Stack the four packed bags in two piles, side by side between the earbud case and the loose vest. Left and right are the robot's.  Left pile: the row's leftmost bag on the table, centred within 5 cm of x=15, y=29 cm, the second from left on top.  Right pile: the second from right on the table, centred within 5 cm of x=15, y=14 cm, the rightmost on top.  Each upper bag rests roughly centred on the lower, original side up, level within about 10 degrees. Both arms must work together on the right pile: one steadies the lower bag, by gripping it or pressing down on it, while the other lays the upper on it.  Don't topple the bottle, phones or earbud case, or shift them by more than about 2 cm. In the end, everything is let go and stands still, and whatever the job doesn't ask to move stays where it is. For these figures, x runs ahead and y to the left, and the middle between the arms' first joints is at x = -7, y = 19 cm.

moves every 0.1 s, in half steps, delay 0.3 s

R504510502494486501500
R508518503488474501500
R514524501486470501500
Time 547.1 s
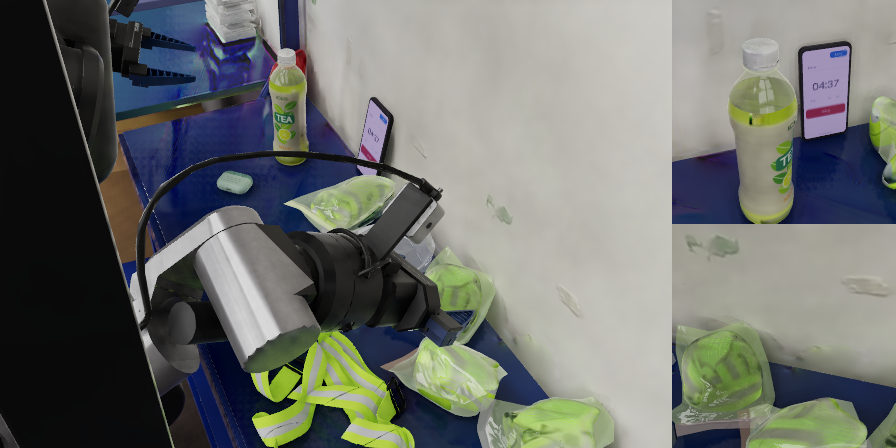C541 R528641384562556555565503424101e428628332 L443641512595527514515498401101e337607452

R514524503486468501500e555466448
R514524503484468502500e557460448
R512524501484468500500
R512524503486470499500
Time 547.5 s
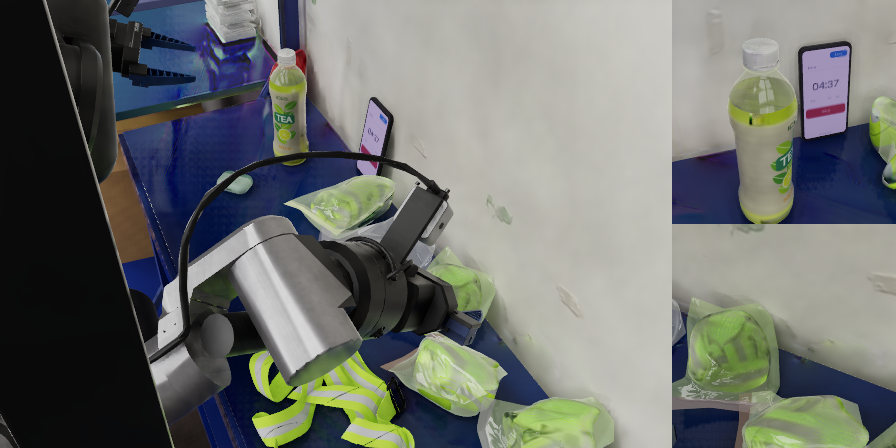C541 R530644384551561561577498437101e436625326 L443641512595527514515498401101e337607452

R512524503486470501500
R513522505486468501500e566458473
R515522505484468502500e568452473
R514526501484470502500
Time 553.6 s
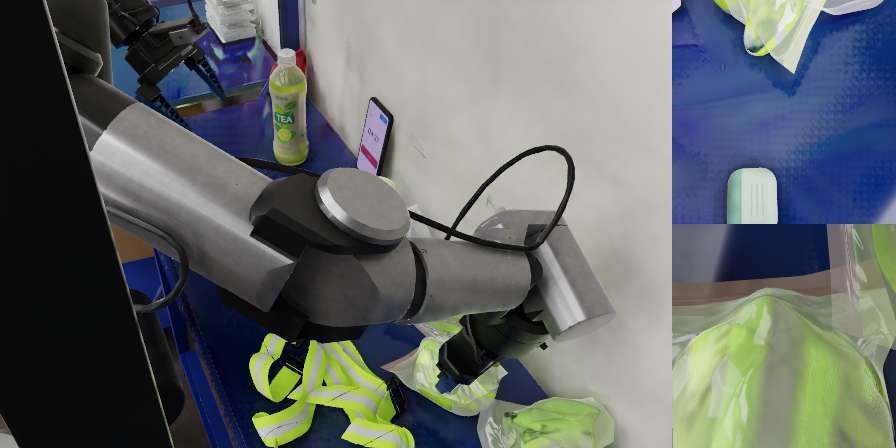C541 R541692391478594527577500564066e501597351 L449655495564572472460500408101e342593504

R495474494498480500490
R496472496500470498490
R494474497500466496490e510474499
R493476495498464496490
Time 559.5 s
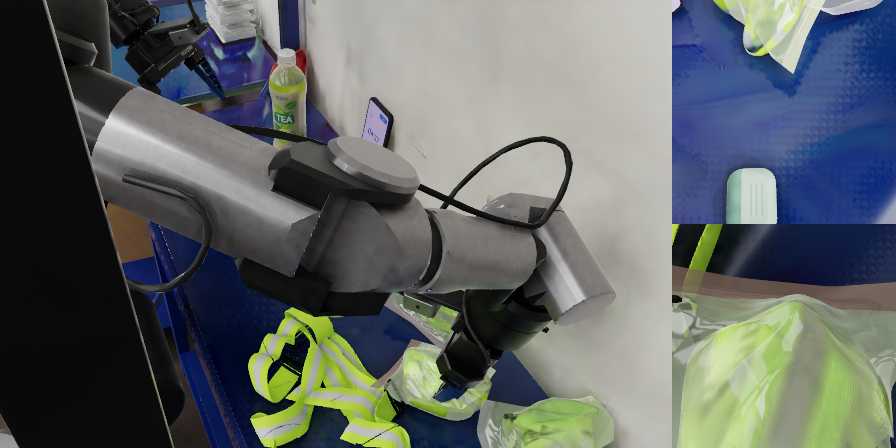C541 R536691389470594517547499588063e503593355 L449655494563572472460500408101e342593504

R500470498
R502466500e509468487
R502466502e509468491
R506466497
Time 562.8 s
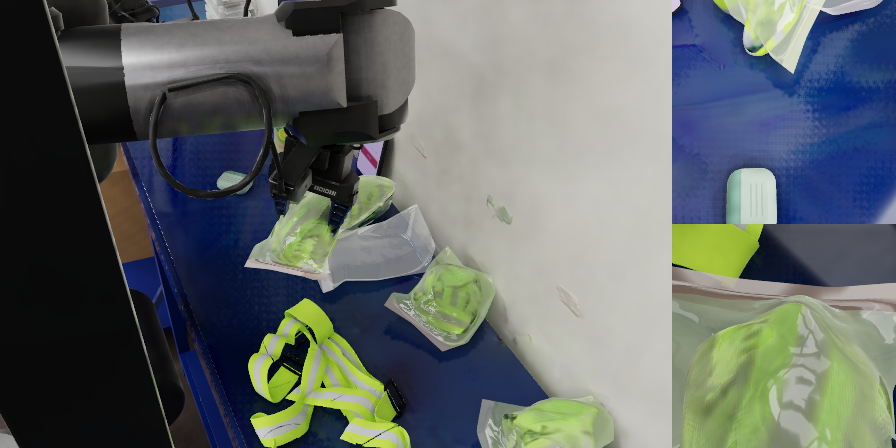C541 R490668434484597481408492538063e505573387 L449655494563572472460500408101e342593504

R476498480491444493490e472482541
R493500491496478496490e487492515
R500500496
hold
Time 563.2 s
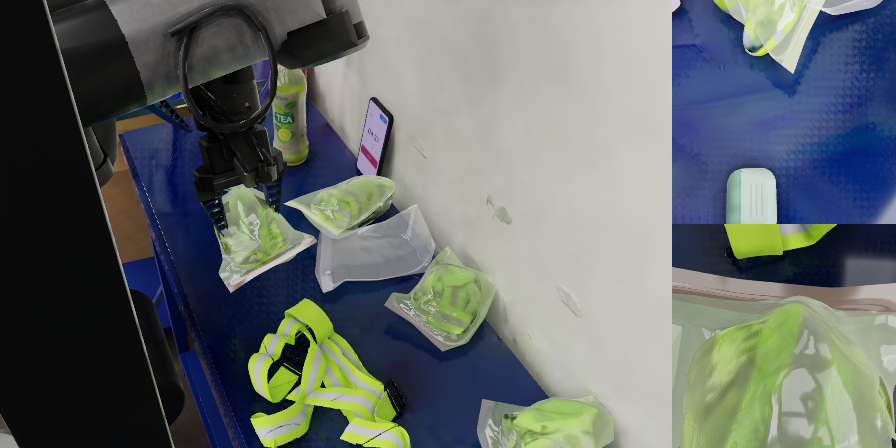C541 R471666432516595472414499449063e495565407 L449655494563572472460500408101e342593504

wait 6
R500512498
R500522498
R500528500
R500528502e491504511
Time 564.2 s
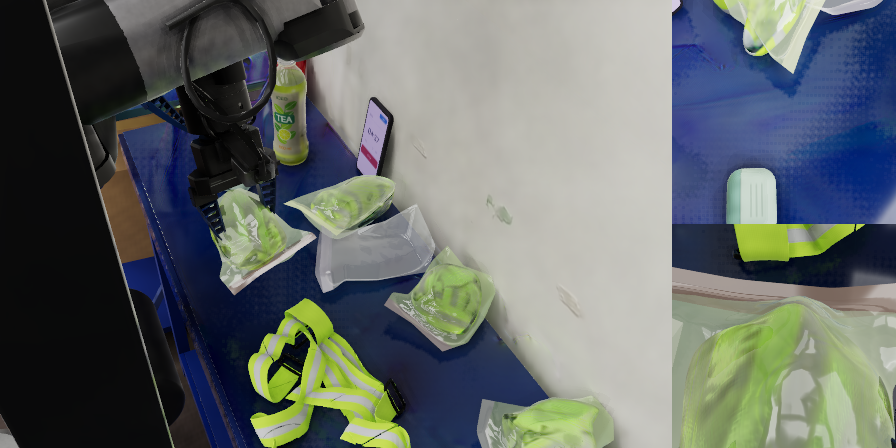C541 R471666431519594472417500444063e494564409 L449655494563572472460500408101e342593504

R500528500e491506513
R502526500
R500526502
R498528500
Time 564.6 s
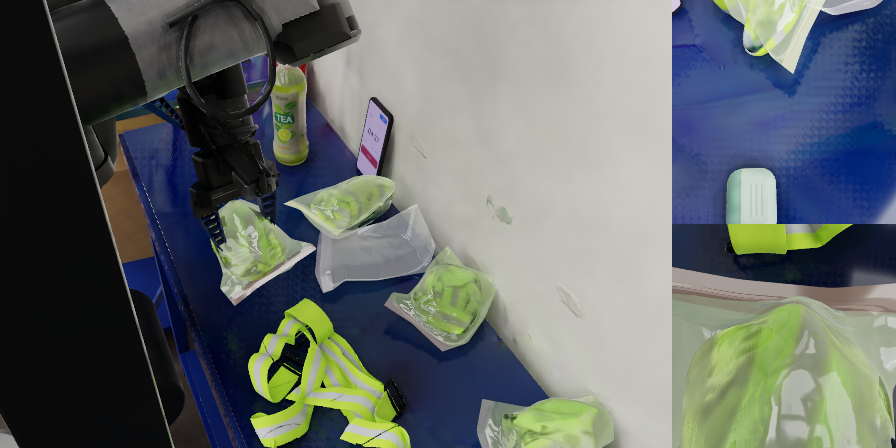C541 R470671431519594472417500444063e493566410 L449655494563572472460500408101e342593504

R500528500
R500528500
R500528502
R498528500e501538494
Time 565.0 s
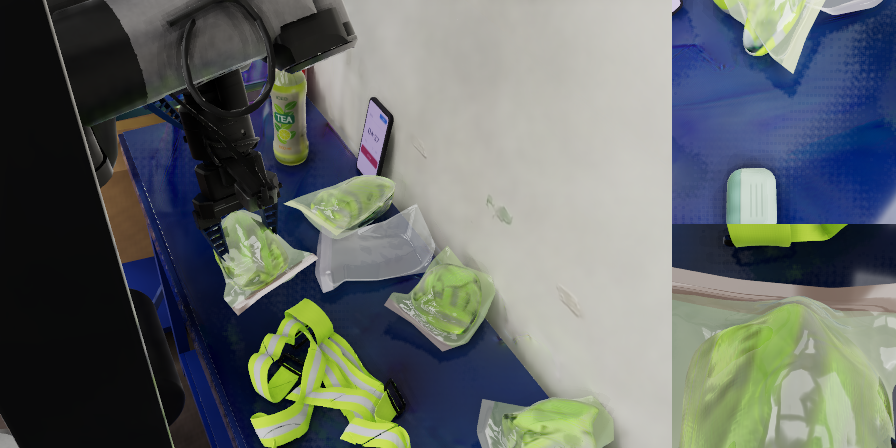C541 R471676431519594472417500444063e492569411 L449655494563572472460500408101e342593504

R498528500e503542492
R494528499
R498528500
R498528500
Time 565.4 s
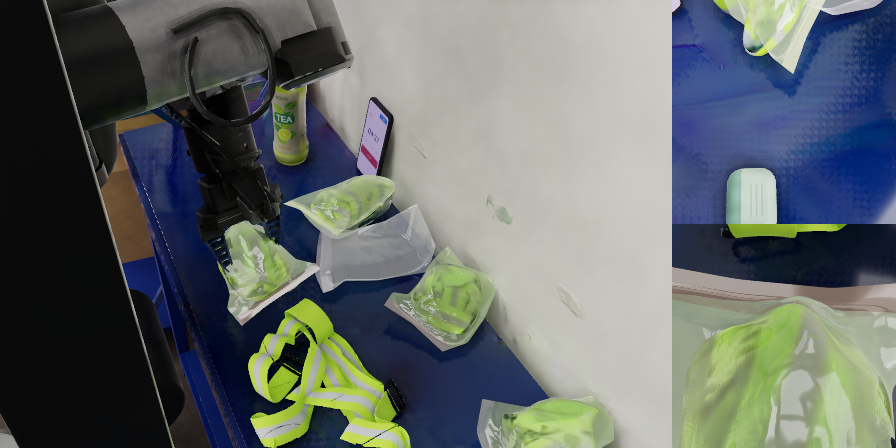C541 R471681431520594472417500444063e492574412 L449655494563572472460500408101e342593504

R498528500
R498528500e497538492
R500524500e501540488
R496520500
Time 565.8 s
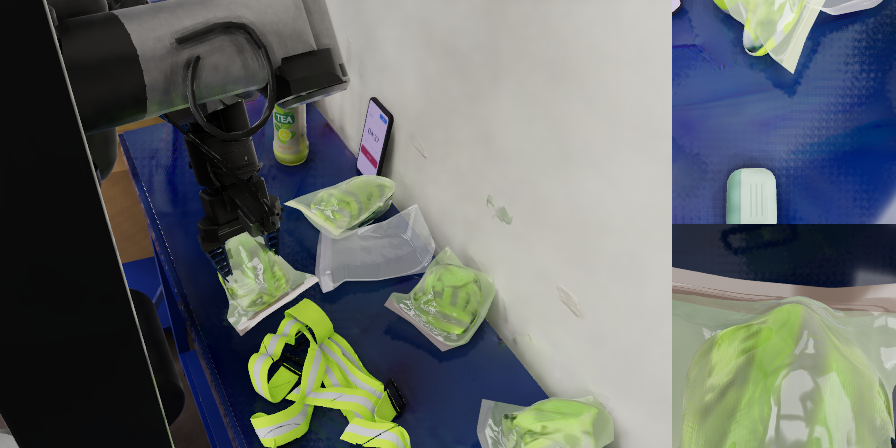C541 R471686431519594472417500444063e491579411 L449655494563572472460500408101e342593504

R498514502
R498512502
R498508500500500500539
R498506500500500500539
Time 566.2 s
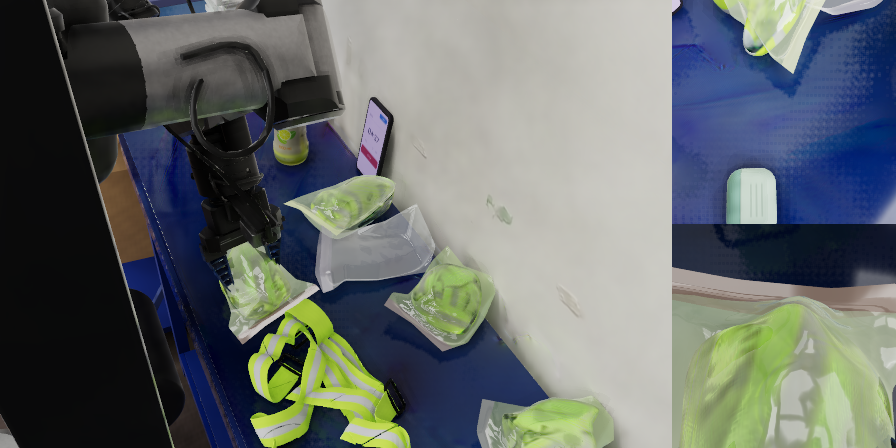C541 R471691431519594471417500444063e491585410 L449655494563572472460500408101e342593504

R498504500500500500532e501516492
R500504502502500500511e503514492
R496492502
R498478500
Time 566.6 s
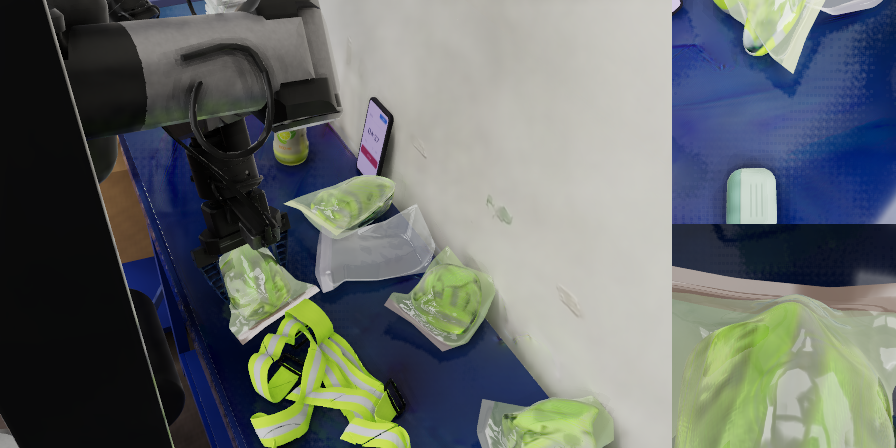C541 R471692431519594471417500444090e490585410 L449655494563572472460500408101e342593504

R502470502
R502468504
R500470504
R502470504
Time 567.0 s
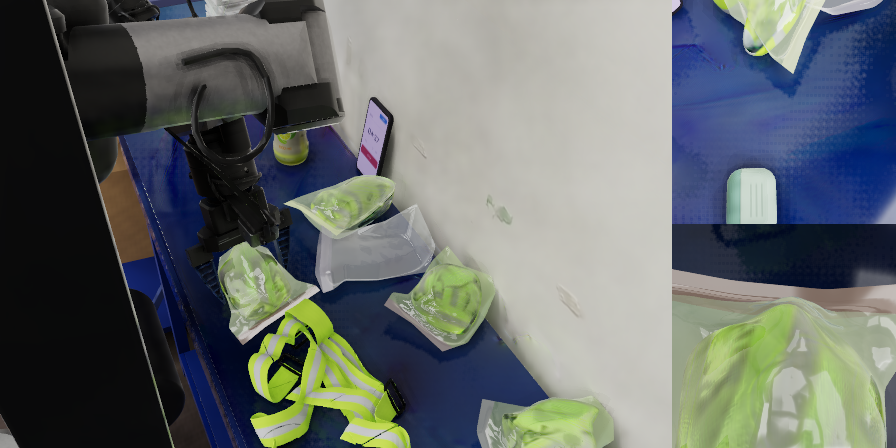C541 R470689431519594472417500444101e492585409 L449655494563572472460500408101e342593504

R502470502
R502470504e501464508
R500470504e499460510
R506468503
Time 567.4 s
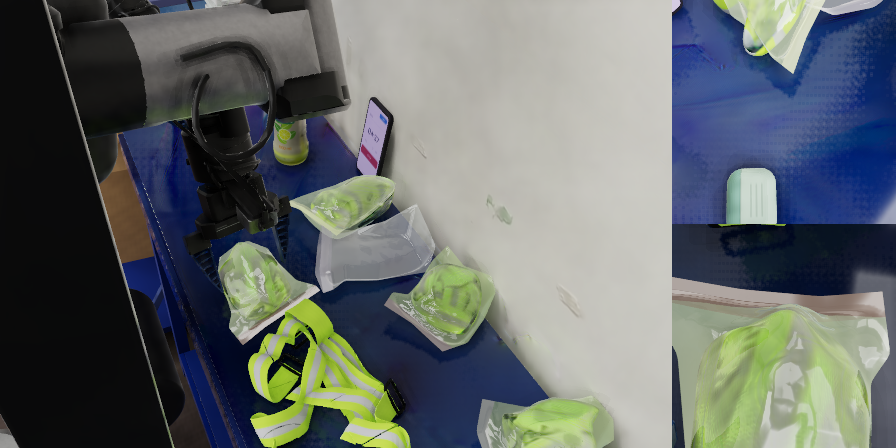C541 R470684431519594472417500444101e493582408 L449655494563572472460500408101e342593504

R504470502
R502470504
R502482504e498478504
R502492504e497484506
